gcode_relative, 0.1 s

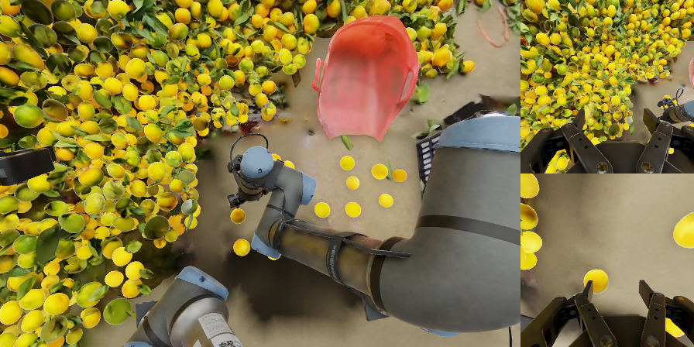R 324 54 83, -20 8 -98, 24 -96 -13, 72. L 380 378 606, 49 -2 -87, -2 -100 0, 88. Camera 239 94 958, 20 -11 -97, -16 -98 8

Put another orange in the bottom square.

T1 G91 G1 X-1.2 Y0.5 Z0.3 A0.0 B0.0 C0.2 S71.8
